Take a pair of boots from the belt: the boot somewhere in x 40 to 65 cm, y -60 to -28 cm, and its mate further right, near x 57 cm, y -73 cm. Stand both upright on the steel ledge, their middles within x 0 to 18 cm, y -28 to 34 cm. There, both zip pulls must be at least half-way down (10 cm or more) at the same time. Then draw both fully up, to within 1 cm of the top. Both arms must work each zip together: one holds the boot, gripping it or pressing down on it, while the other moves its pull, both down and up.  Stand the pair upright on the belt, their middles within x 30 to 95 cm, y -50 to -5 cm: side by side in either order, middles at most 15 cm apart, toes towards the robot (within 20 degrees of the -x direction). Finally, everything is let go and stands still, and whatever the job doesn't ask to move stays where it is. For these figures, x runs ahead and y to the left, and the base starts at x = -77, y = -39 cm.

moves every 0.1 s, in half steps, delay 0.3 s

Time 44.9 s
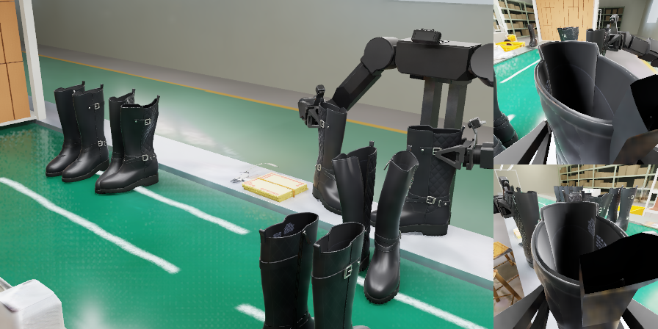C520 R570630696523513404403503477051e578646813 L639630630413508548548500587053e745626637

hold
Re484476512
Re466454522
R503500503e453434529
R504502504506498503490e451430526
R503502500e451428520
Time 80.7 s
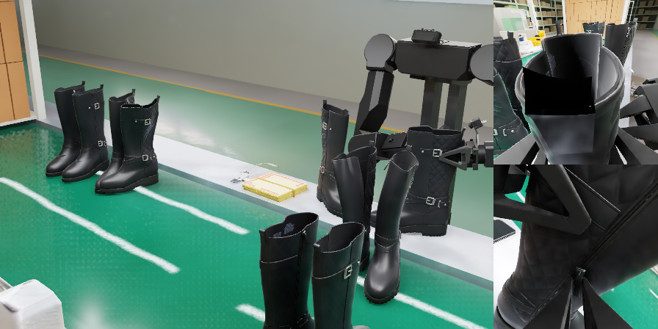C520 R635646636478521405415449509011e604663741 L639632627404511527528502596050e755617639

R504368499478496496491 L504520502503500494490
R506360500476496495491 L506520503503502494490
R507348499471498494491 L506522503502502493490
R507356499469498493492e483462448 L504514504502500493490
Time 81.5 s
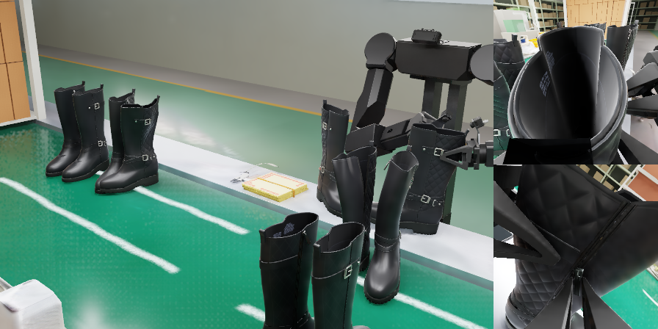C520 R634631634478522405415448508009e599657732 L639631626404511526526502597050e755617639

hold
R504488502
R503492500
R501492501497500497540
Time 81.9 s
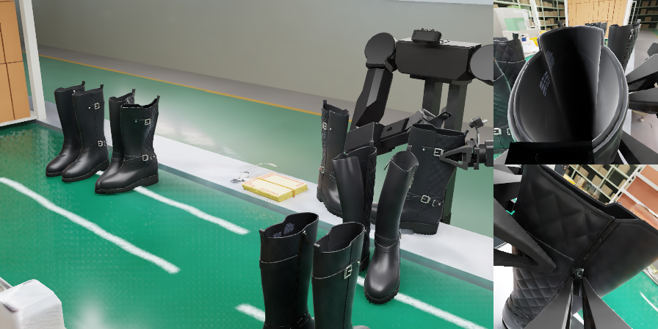C520 R634631634478522405415448508009e598656731 L639631626404511526526502596050e755617639

R500494500499500499540
R501494501499500499540
R500492500497502497539
R497494500499502499526
R499498501500500500513
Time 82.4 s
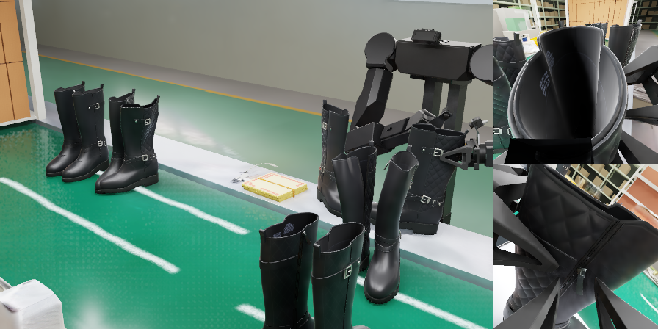C520 R634631634478522405415447507049e598656731 L639631625404511525526502597050e755617639

hold
hold
hold
hold
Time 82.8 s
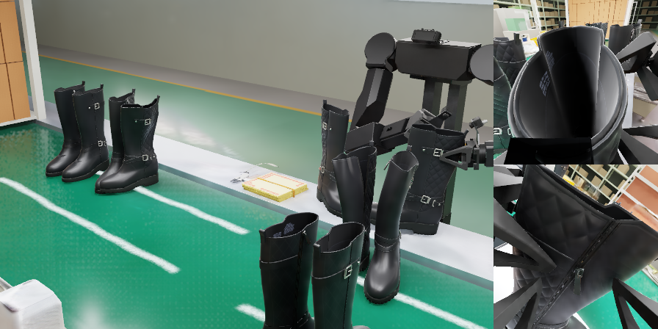C520 R634631634478522405415448508075e598656732 L639631626404511525526502597050e755617639

R505494520
R511490539
R519480556
R521492565
R519494553
R514494539e491502514
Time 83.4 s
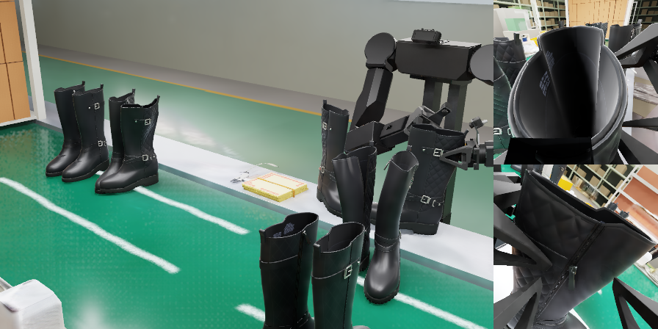C520 R634628639477521405415448509075e598657733 L639631626404511525526502597050e755617639

R509498522e491496505
R505500512
R503500506
R503500506
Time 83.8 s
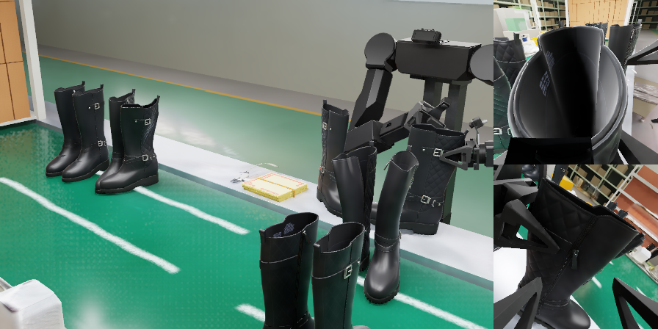C520 R637627646478522405415448508075e598658736 L639631626404511525526502597050e755617639

R503500506
R501500504
hold
hold
hold
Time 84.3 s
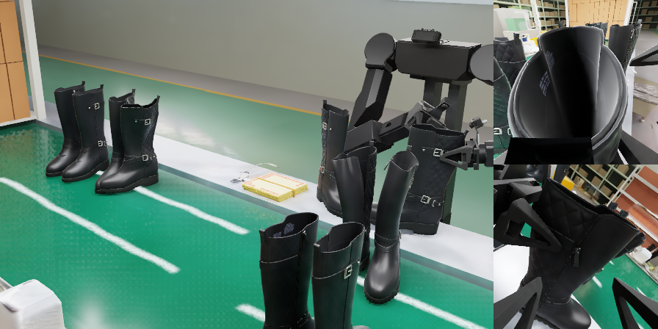C520 R637627647478522405415448508075e597658736 L639631626404511525526502597050e755617639

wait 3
R499504501496500498500 L500500503499502493490
R500508503493498498500 L501500501498502489490
R498518504496498498500 L501498504496502487490
R497526506497498497500 L506498503496500487490
R498528504 L506500503496500487490
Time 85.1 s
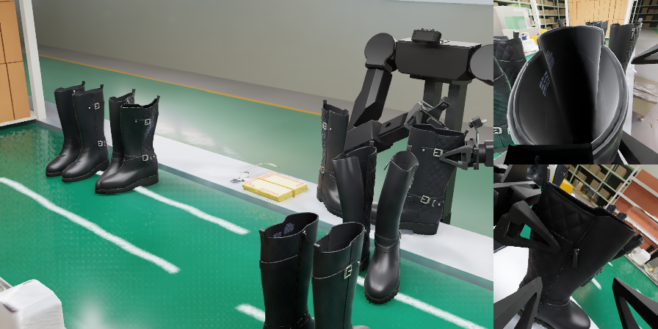C520 R636626647479517404415449510075e596659738 L638632625405515526526502597050e755616638

R497528503500498497500 L504504504496502487490
R500522503497498497500 L504510504496502490490
R497524503 L506516503497502494490
R500522500e495500507 L507516502
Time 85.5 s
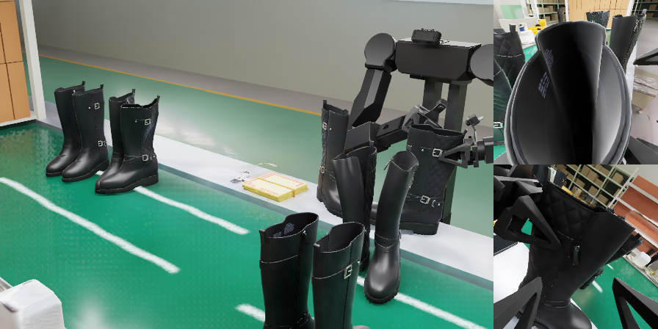C520 R636628648481513403414450510075e595660741 L638632626406521525526502596050e755614637

R501516499e496498501 L507514499500500494490
R500514497 L506514497500498494490
R499512496 L506514497500498494490
R499512496 L506514497500498494490
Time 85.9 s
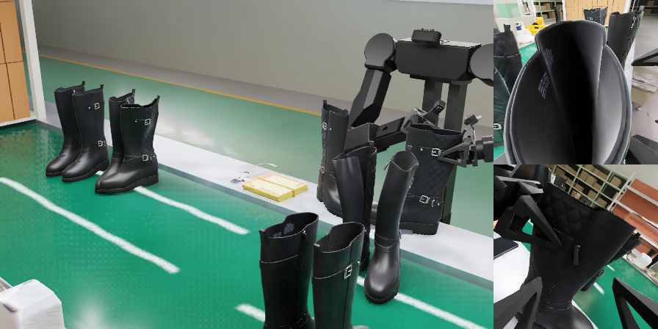C520 R636629649481512402413451511075e595660743 L638632627406521527528503596050e754614637

R499512496 L506514497500498494490
R499510496 L507514499500498494490
R499506496 L507514499500498494490
L507514499500500494490
L507514499500500494490
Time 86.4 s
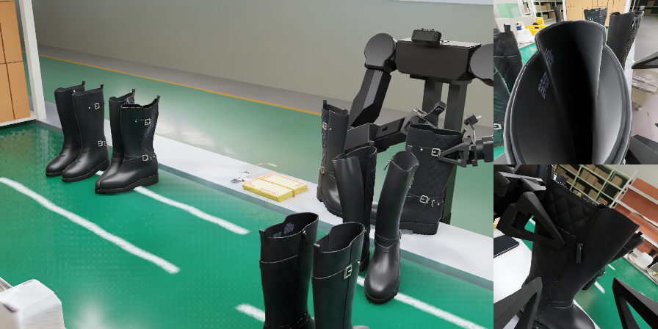C520 R636631649481513403413451510075e595660743 L638632627406521526528503596050e754614637

L506514497500498494490
L507514496500498494490
L507514499500500494490
L507502499500500492490
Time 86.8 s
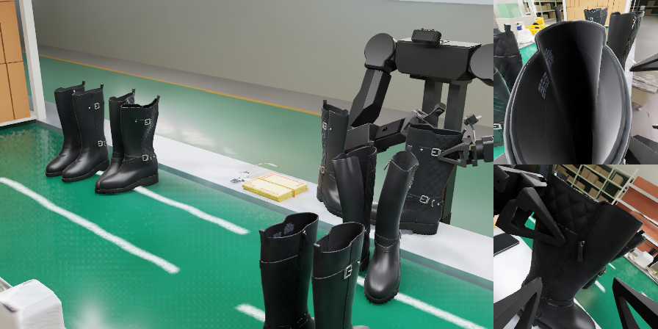C520 R636631649481514403413451510075e595660743 L638632627406521526527503596050e754613637

L507488496500498492490
L507484499496500490490
L504484504495502488490
L503484506496502490490
L504482504495502491490
L504482504496502496490
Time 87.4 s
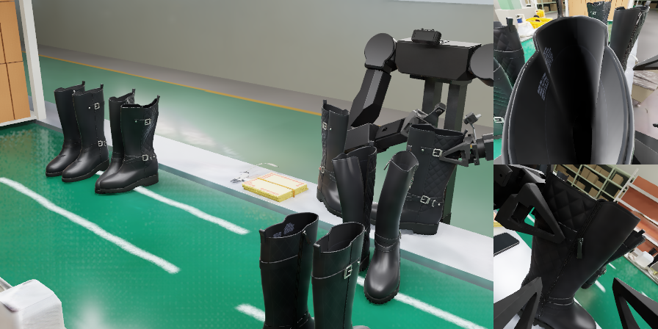C520 R636631649481514403413451510075e595660743 L638632626407528525526501596050e755612636

L503482503
L501480501
L501480501
L501482501
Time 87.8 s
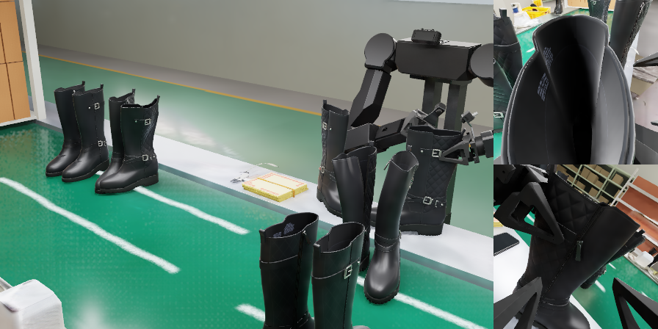C520 R636631649481514403413451510075e595660743 L639632626409533525527501596050e755610635

L501484501
L499484501
L499486501
L499486501
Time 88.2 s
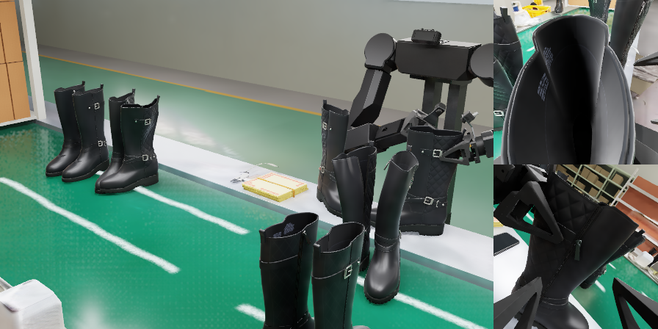C520 R636631649481514403413451510075e595660743 L639632626409534524526501596050e755610635

L496486501
L497488500
L497488500
L497490503
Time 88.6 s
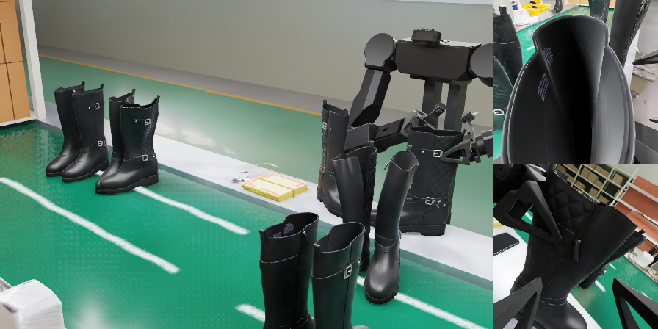C520 R636631649481514403413451510075e595660743 L639632626410535524526501596050e755609635

L497492503
L497492503
L499492501
L499492501
L497492500
L497494500
L499494499
L499496499
L499496499
hold
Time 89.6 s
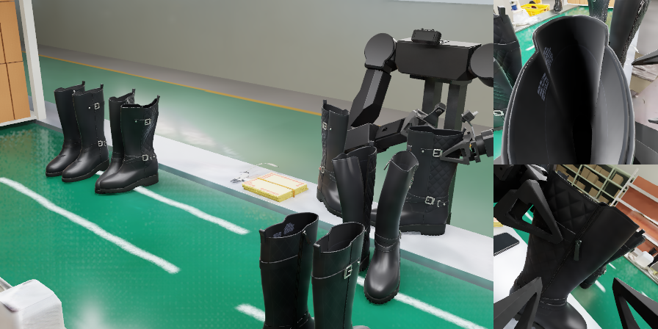C520 R636631649481514403413451510075e595660743 L639632626410535525527501596050e755609635

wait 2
L493502501499500499490
L486506505497500494490
L486510505497500494490
L488514511
L491516514
L495514510
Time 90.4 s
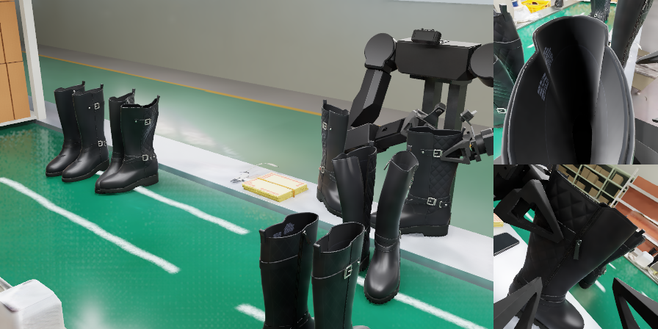C520 R636631649481514403413451510075e595660743 L639632625410538523526502597050e754609635

L497512508
L497512508
L497512508
L497512508
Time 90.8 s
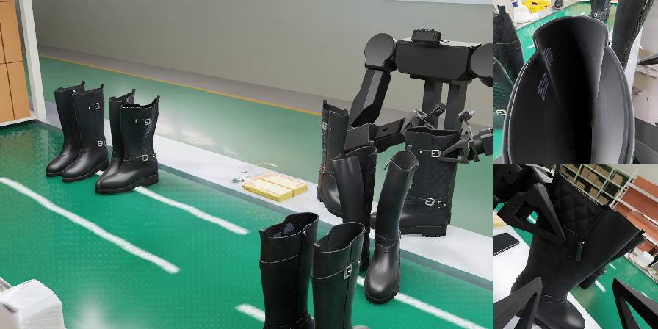C520 R636631649481514403413451510075e595660743 L638632626410537523526503596050e754610635

L498512507
L500510506
L501508504
L501506504
L500504503
L500504503
L501504501
L501504501
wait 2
R492500480500502500460
R486500458500504500460
R480500442499504501462
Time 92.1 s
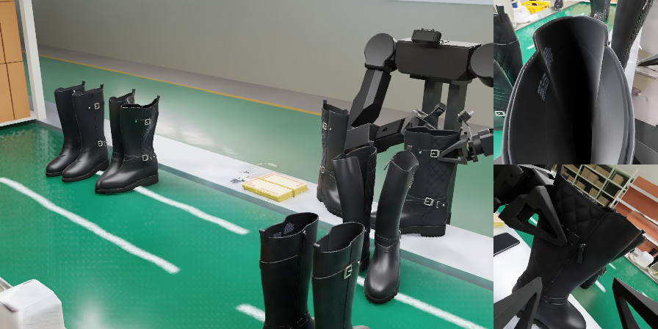C520 R636631649481514403413451510075e595660742 L637632626410537523526502596050e753610635

R483492437497504500483
R485498451
R489498461
R495496480
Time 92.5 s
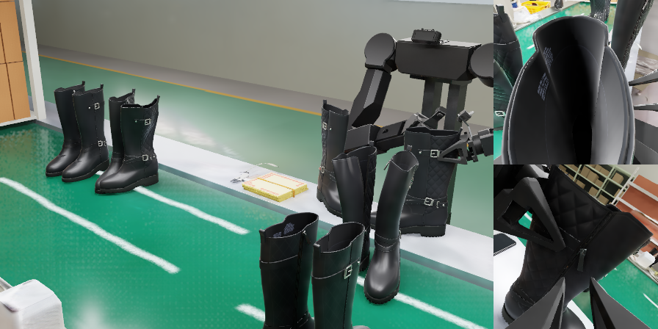C520 R633633640480514403414451511022e595659739 L637632626410537523526502596050e753610635

R496492490
R499488496
R500488497
R500486497
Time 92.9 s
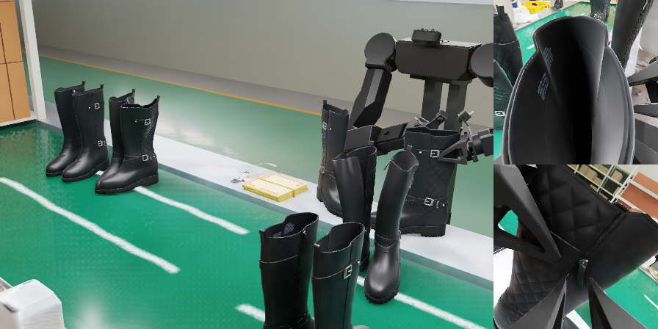C520 R632634636479515403414451511023e596657736 L637632626410537523526502596050e753610635

R500488497
R500492497
R500496500
hold
hold
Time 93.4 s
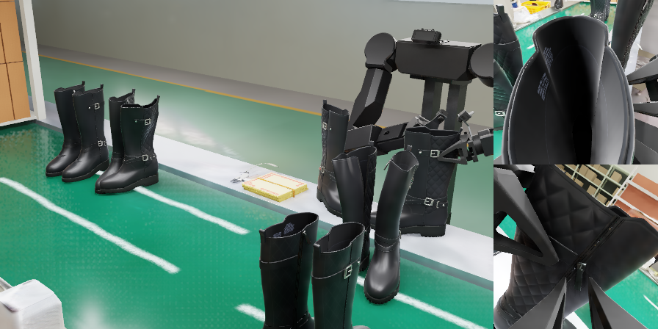C520 R632633635479514403414451512023e596657735 L637632626410537523526502596050e753610635

R500498500500500500478
R500496497500500500478
R500496497500500500490 L500506500
R500496497500500500492 L500512500
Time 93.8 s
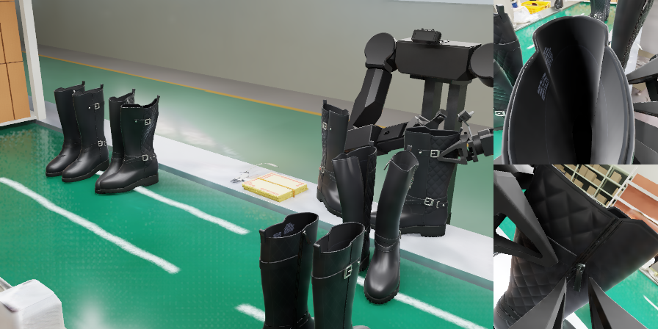C520 R632633635479514403414451512011e596657735 L637632626410537523526502597050e753610635

R500496497500500500492 L500516500
R500496497500500500492e488488492 L500522500
R500482497e485482484 L501518501
R500466497 L503518503
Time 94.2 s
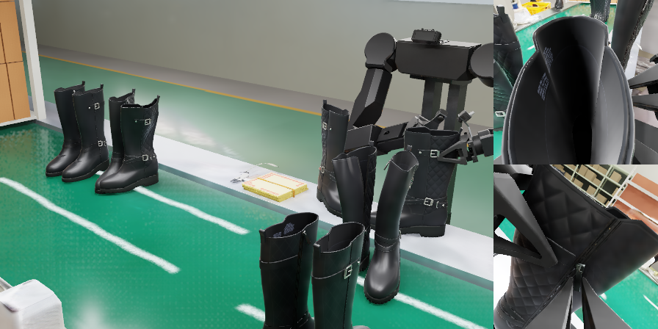C520 R632633635478514403413452512009e595656734 L637632626409535523526503597050e753611635

R501456499 L504518504500502494490
R503448500 L504518504500502494490
R501446499 L503516506500502494490
R501446499 L504518507500502494490
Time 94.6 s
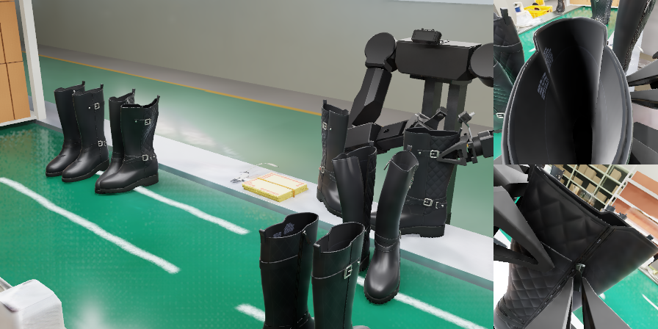C520 R631630635478516404414451512009e594654732 L637633625409534523525503597050e753611635

R501454499 L504508507500502494490
R503462500e481474479 L504500507500502494490
R503474503e485480487 L504500507
R501482504 L504502507
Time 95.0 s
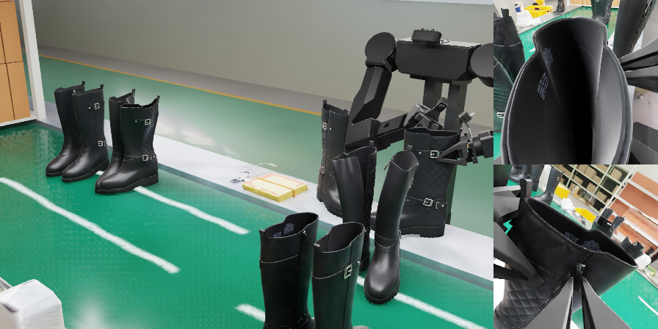C520 R631622634478516404414451512009e592651728 L637632625409535522525503597050e753611635

R503494506 L504502510
R503494506 L504502510
R503496506 L504502510
R503496506 L504502510
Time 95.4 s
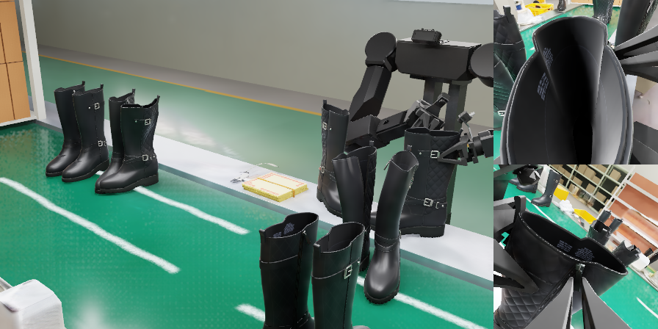C520 R631620633477515404414451512009e591649726 L637632624409535522524502597050e753611635

R503494506 L502502509
R501494504 L502502509
R503494506 L504502507
R501494504 L502502509
R503494503 L501502507
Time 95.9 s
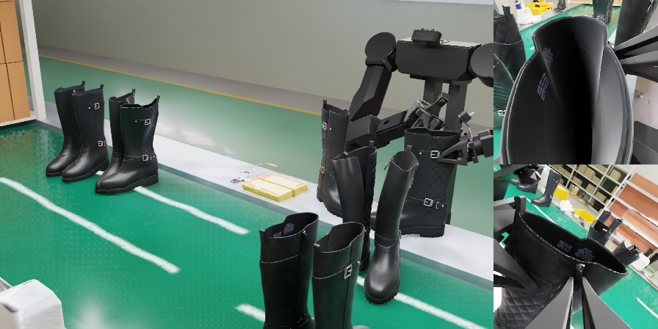C520 R631620633478515404414451512009e591649726 L637632624409536522525502597050e753611635

R501496501 L501502507
L500502506
L500502506
L500502506
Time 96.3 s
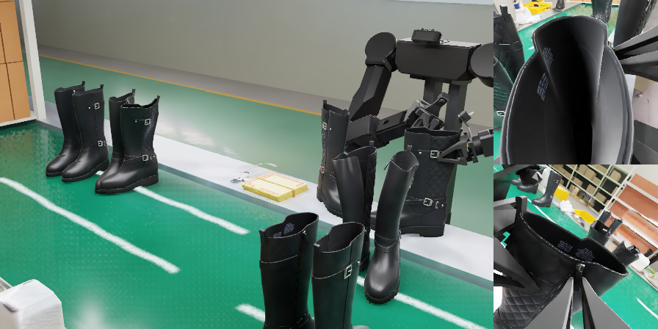C520 R631620634478515404414451512009e590649726 L637632625409536523525502597050e753607634

L501502504
L501502504
L501502504
L501502504
L500502506
L500502506
L501502504e502470490
L501502504e501442480
L500506508e497428476
L503504506e493428477
L501502504e490428480
L503502503e485428481
L503504503e481428482
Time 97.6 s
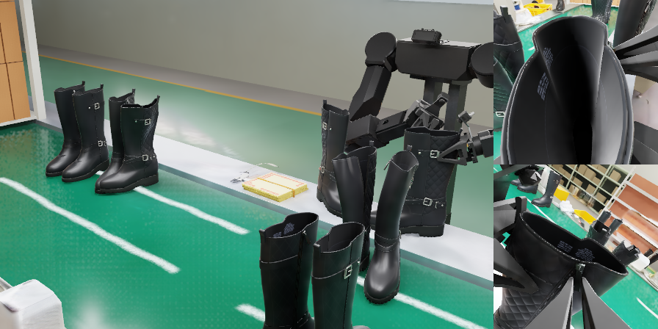C520 R631620634478515404414451512009e590649726 L637632625409535523525502597050e752598631

L503504503e477430483
Le477434486
hold
hold
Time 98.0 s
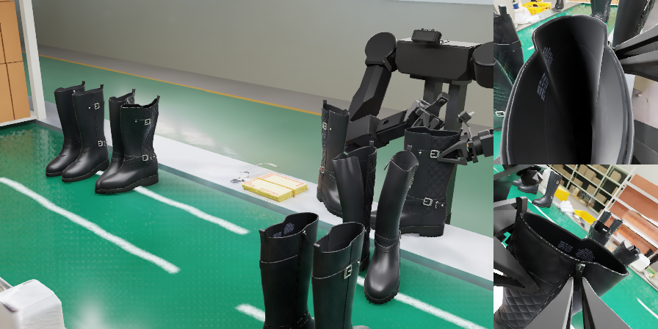C520 R631620634478515404414451512009e591649726 L637632625410536523526502597050e750586627

hold
hold
R499498499500500500540 L501500501500500500540
R499498499500500500540 L501500501500498500540
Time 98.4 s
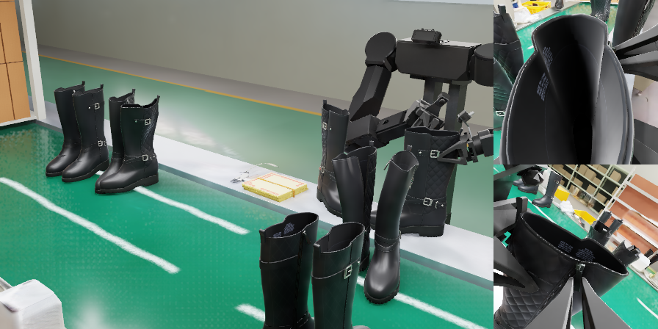C520 R631620634478515404414451512009e591649726 L637632625410537523526502597050e748581626

R496500498501502501540 L499496496498496504540
R487510498503502503539 L493476477495494510526
R487510498503502503526 L495482480497496506512
R490510498504502502513 L498486480497496503505
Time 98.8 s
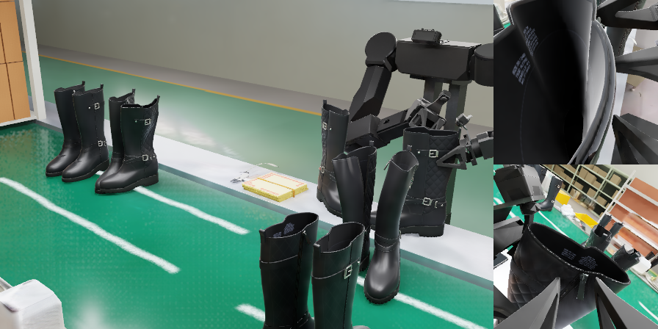C520 R633618634480513403413452512049e591649726 L638636629412539526528500596089e747581626

R490510498 L497486481
R493506498 L498488483
R494506500 L499492490
L499494496
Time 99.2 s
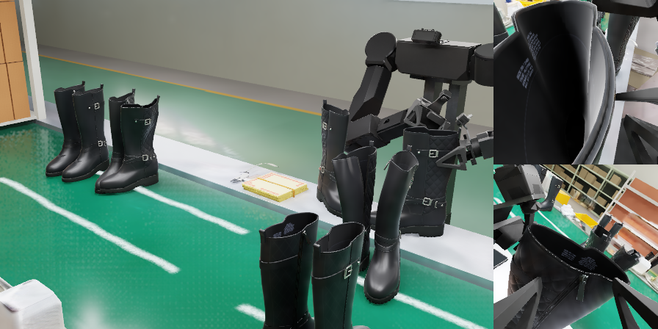C520 R633618634480513403413451511075e591649726 L638635628411538525528501596099e747580626

R502498514 L499496499
R506496527 L499496499
R510492550 L510476496
R520488569 L520456492
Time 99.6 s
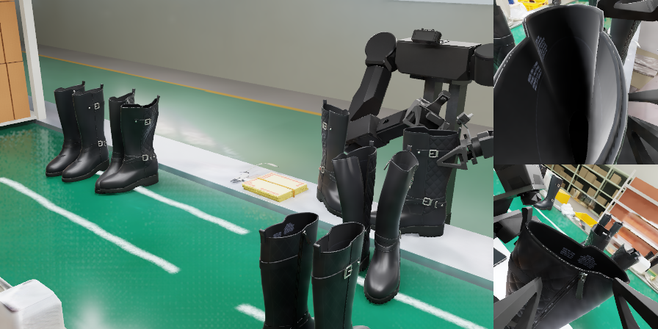C520 R632619634479515403414451511075e590649727 L638634627411538525527502596099e748580626

R521498589499488490500 L533420489
R518506600499482482500 L547402487500500503500
R498514607501476475500 L543378493500516506500
R494516603501468469500 L533372497503528506500
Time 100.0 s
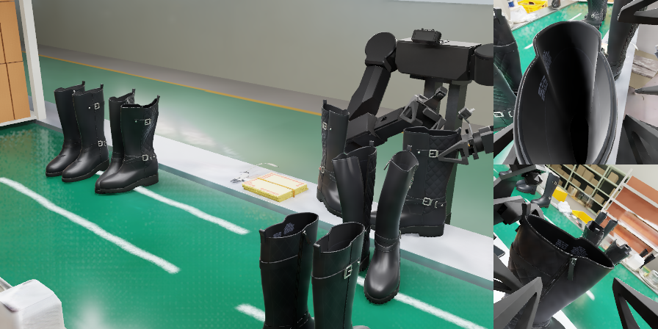C520 R632617645480514403413452511075e587650732 L640627625411538525527500596099e750578628

R476516601501470469500 L485386495500536506500
R469516596500470467500 L446408509497546503500
R467518595502470469500 L396452543495546494500
R464522594504472469500 L378486553491532490500
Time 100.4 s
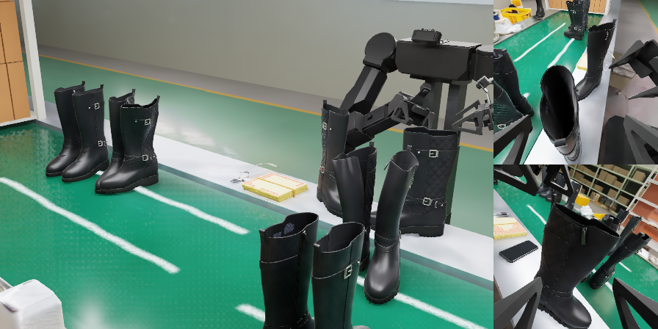C520 R631621663505519402405470490075e577651752 L648603626416535542544499590099e752573630

R457520593504476475500 L382508566491530487500
R453522591505478479500 L385518569489530485500
R442520585508482488500 L382520569491530487500
R432520577509488495500 L385524569491530487500
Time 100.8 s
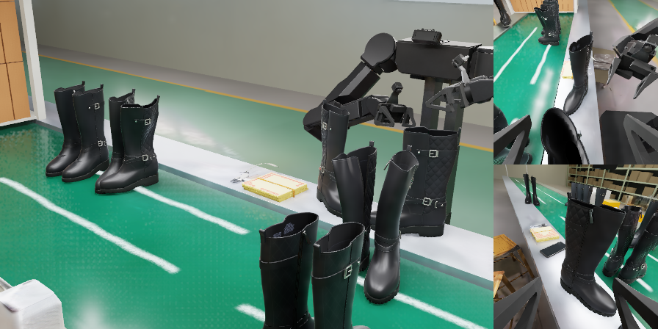C520 R625625680531515406406492468075e563641780 L627595636432541560567502574099e730569621

R429520564507494499500e487404608 L389542565491530487500
R429524556510498502500e497412592 L391552564492530488500
R433526545510502502500 L399564556492526491500
R437522541508502503500 L408574551495524491500
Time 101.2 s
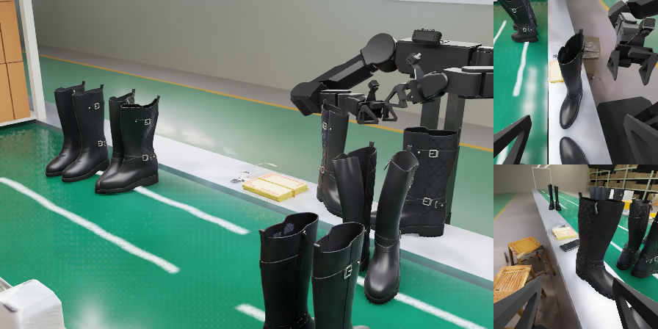C520 R613626698546514412411499454075e555619807 L602599652451551571583502556099e697567618

R453522534508500500500 L428568543500520492500
R458520528508500500500 L436550534499514493500
R468516518507502499500 L456530523499510496500
R474516513506504500500 L468526515500506497500
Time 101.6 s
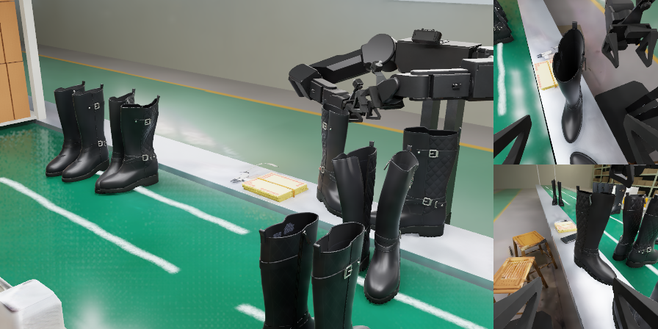C520 R604627705547518413412499452075e555607817 L588609661466558574591501541099e675568622

R488514508 L484524509
R494514505 L494520508
R497512503 L501516507
R497512503 L501514507
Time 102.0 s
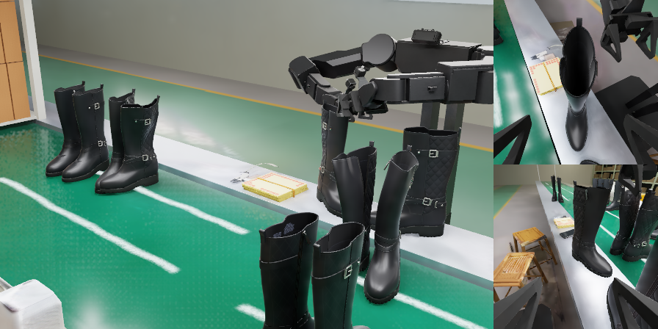C520 R600628708546519414412499453075e555601821 L581612663470559575593501536099e664571626

R497512503 L501514507
R497512503 L501514507
R496508501 L501512507
L501506507
L500502506
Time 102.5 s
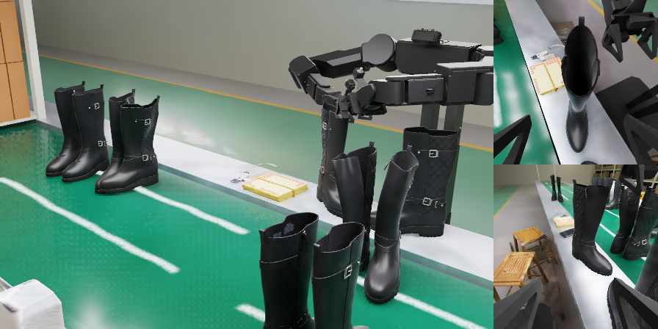C520 R600629708546520414412500453075e555601821 L581613663470559575593500537099e663572626

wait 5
L495510515
L490518531
L489528556
L487530569501508501500
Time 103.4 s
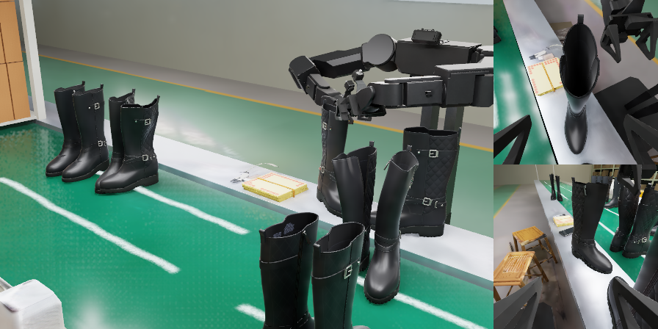C520 R600630708546520413412501453075e555601821 L580614664470559575593500537099e662574626

L488526567501508501500
L487520557
L495510539
L497504527
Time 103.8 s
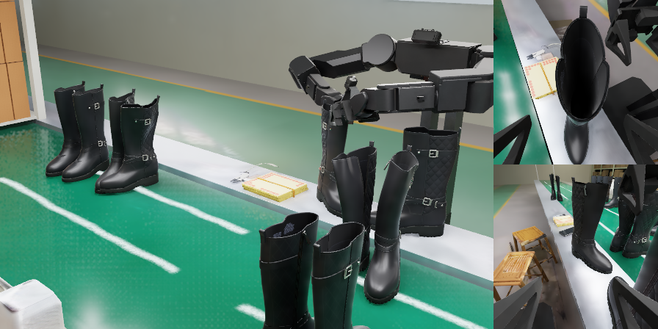C520 R600630708546520413412501453075e555601821 L576622675471559575593499536099e659578628

L501500516
L501496510
L501494507
L501494504
